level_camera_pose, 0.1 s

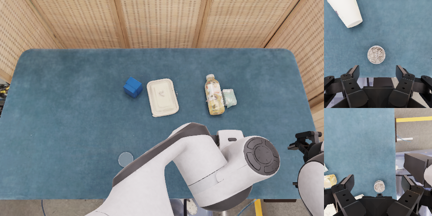R 350 554 49, 0 100 -2, -9 -2 -100, 85. L 178 694 52, 0 100 0, 100 0 1, 67. Camera 853, 0 93 36, 100 0 0
R587638262500600498491498400085 L544673263500600500600500501067

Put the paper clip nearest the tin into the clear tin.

L544672263500600499600500501085
